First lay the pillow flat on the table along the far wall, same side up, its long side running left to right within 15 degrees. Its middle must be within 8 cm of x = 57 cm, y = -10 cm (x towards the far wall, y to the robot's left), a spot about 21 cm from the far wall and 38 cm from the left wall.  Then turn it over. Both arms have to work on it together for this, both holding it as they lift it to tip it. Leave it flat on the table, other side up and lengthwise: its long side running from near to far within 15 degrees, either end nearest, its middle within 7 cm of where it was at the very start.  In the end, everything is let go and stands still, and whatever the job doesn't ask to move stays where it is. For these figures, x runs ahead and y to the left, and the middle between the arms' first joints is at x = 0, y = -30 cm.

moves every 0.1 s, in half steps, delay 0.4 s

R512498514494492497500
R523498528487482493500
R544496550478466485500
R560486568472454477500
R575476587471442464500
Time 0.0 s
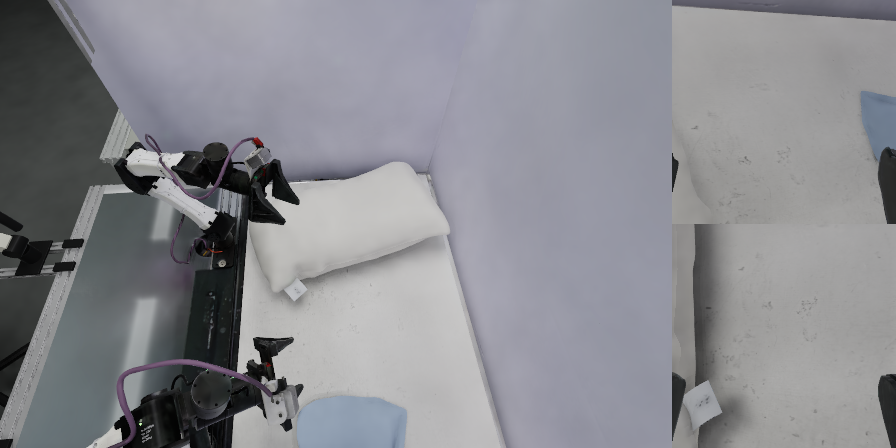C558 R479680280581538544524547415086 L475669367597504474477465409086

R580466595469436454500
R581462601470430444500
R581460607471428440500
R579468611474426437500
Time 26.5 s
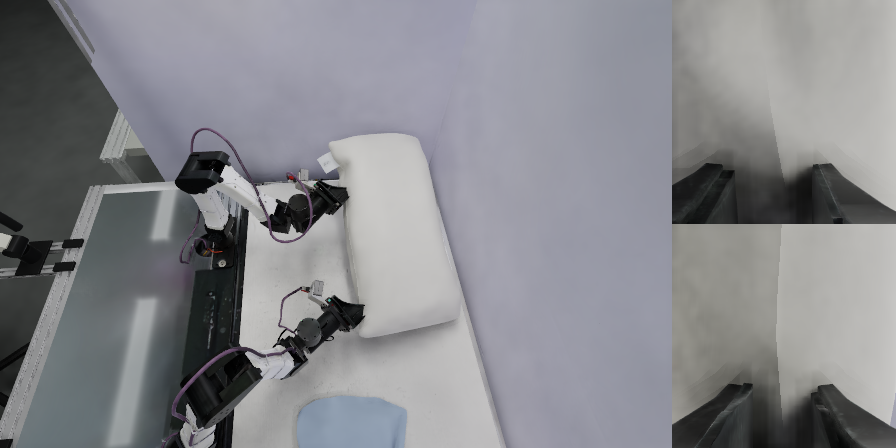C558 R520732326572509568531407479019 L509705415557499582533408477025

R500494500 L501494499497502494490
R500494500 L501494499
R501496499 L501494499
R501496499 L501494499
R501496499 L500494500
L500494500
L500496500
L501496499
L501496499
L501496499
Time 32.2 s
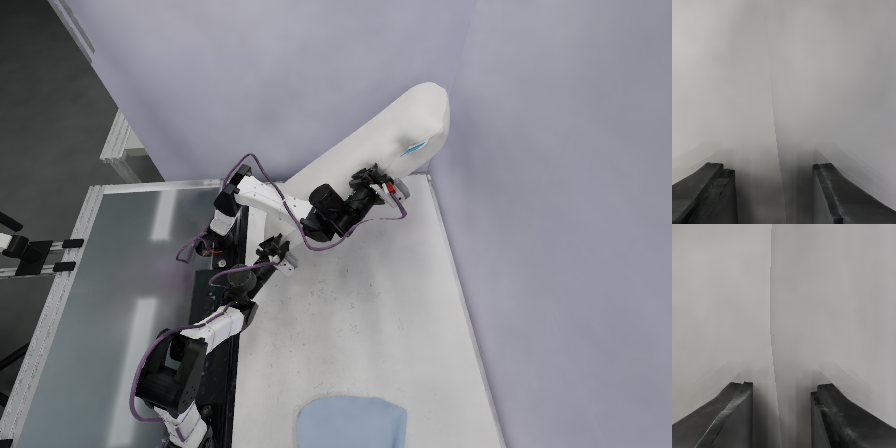C558 R460714373552492585563571469019 L532657390560477577567567468025

R492558506511496538490 L532630469527498550490
R492558506511496538490 L530634471527498553490
R492558506511496538490 L526634472528498552490
R492560506512496539490 L525644474528498554490
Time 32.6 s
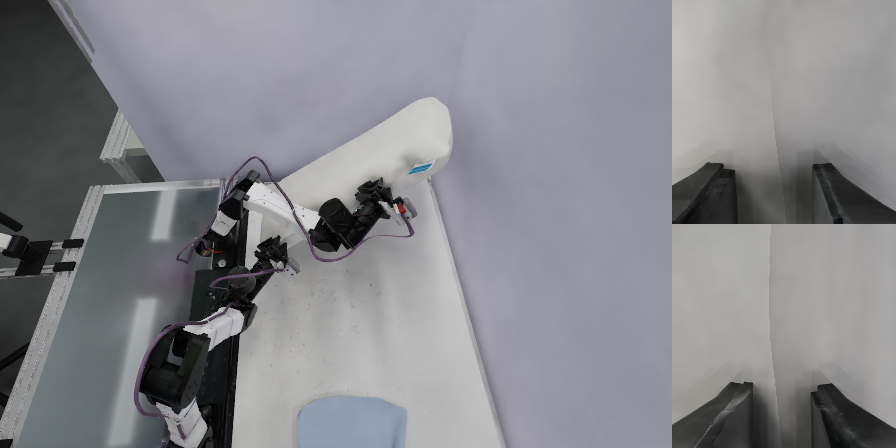C558 R458718374551493585555579474019 L536668388561480576559576473025

R492556506509496537490 L521630475527498550490
R495556506509496537490 L519634477527498550490
R496556504509496537490 L518636478527498550490
R496560504511496538490 L518646478527498553490
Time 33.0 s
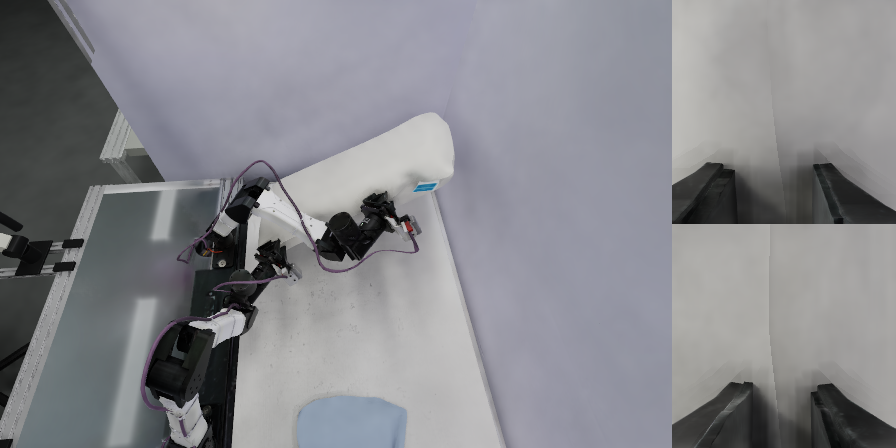C558 R457722374551494586547586479019 L539680387562482576551583477025

R497556503509496534490 L514634480525498549490
R497556500511496535490 L512636481525496549490
R499556499511496535490 L509636481527496550490
R499558499512496536490 L509646481528496552490
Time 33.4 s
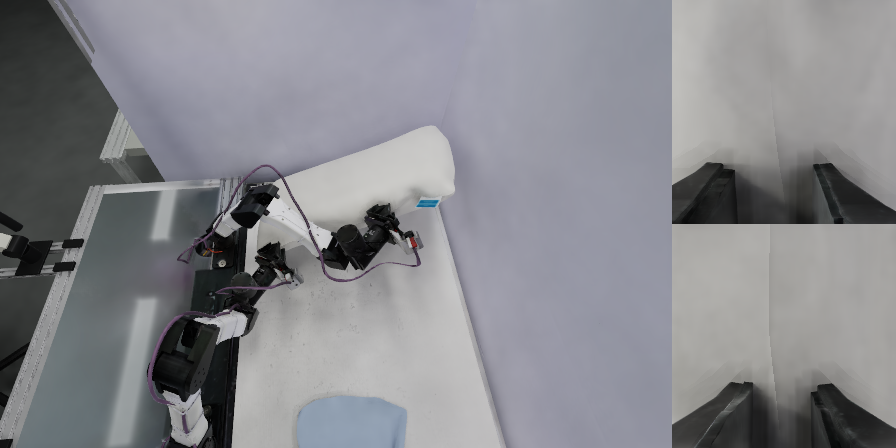C558 R456727374551495586538591483019 L542692386564485576543588481025

R499554499509496534490 L505630486525496549490
R500552497509496534490 L502630486525496549490
R501552496509496534490 L501630487525496549490
R503554494512496534490 L501636487527496550490
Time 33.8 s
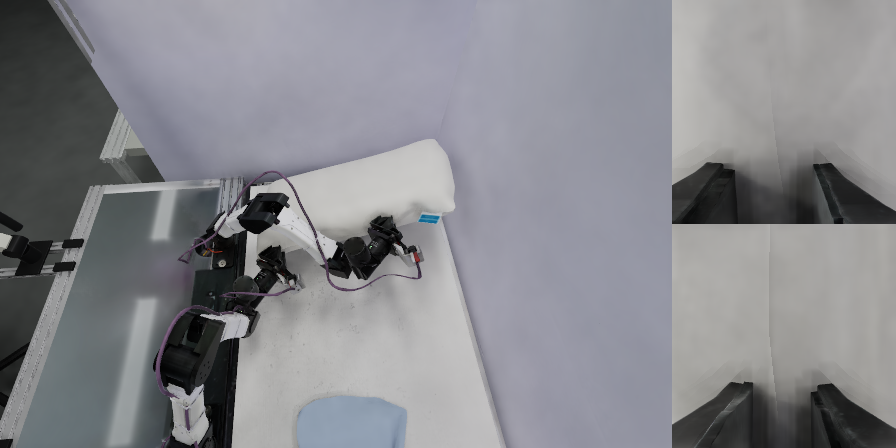C558 R455732374551495586529595488019 L545705385565488575534593486025

R503550497511496532490 L500622489525496546490
R501544496511494529490 L498612487524496545490
R503538494508494527490 L497594489522498540490
R503536494508496524490 L497588489522498538490
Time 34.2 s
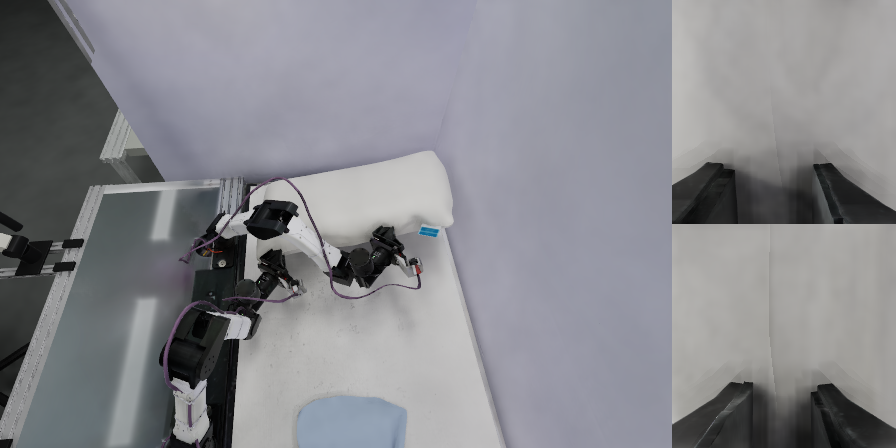C558 R455736373551497586520598492019 L546718384565491575525596491025

R505536494508496524490 L497584489522498538490
R507534496505496521490 L498574487521498536490
R507530496503496520490 L497568489519498535490
R508530494503498517490 L497560489518498531490
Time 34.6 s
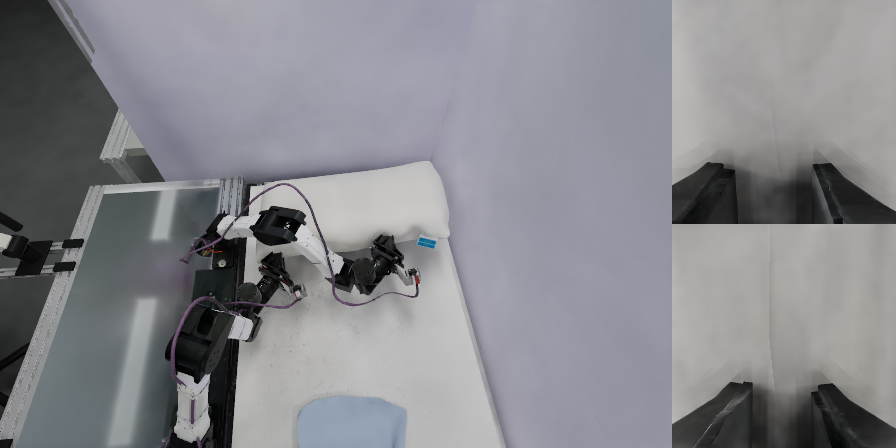C558 R454739373550497587512599497019 L546729384565493576516599495025

R507530496503498517490 L497562489519498532490
R507532496503498520490 L495566487518498533490
R507532496503498520490 L494566489518498533490
R507532496502498518490 L493564490518498533490
